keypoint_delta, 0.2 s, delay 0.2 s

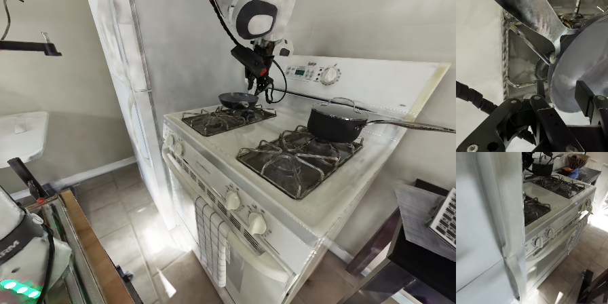R 114 143 734, -7 88 48, -62 -41 66, 40. Camera 284, 2 53 85, 100 -4 0

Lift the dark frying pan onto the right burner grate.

R515505516502501504496495509
